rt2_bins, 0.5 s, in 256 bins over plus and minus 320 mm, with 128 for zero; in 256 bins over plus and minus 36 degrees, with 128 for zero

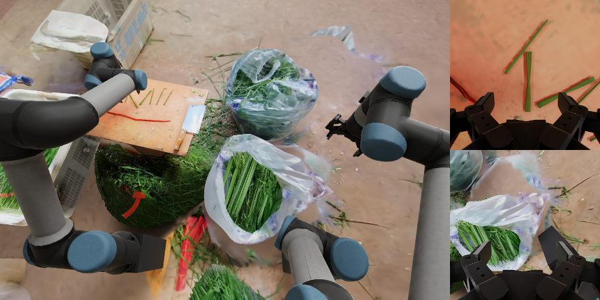R 329 -386 704, -2 -1 -100, -65 -76 2, 85. L 708 479 439, 0 1 -100, 59 -81 0, 85. Camera -1 -30 1369, 42 2 -91, 3 -100 -1

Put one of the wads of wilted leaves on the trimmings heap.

0 128 128 128 128 128 128 0 128 128 128 128 128 128 12
